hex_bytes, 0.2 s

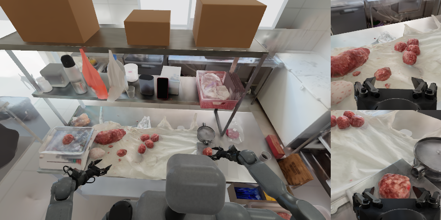R 361 1074 580, -53 70 48, 67 0 74, 88. L -385 953 436, 36 56 74, 90 1 -44, 83. Camera 1145, 1 72 70, 100 -1 0

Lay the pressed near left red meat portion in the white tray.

7F880D86E80080080000F8008008008008008000FF
